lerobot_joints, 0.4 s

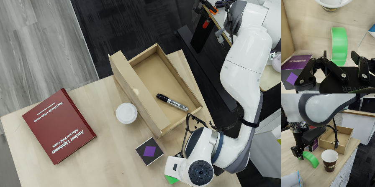R joints 29 50 7 -64 -6 115 36, 644 423 66, 0 0 -100, 0 100 0, 72. Camera 770 309 1350, -11 -18 -98, -85 52 0
{"j1.pos": 28.7, "j2.pos": 49.9, "j3.pos": 7.0, "j4.pos": -64.5, "j5.pos": -5.8, "j6.pos": 115.0, "j7.pos": 35.6, "grip.pos": 82}

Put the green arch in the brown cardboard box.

{"j1.pos": 28.7, "j2.pos": 50.2, "j3.pos": 7.0, "j4.pos": -64.7, "j5.pos": -5.8, "j6.pos": 115.5, "j7.pos": 36.1, "grip.pos": 32}
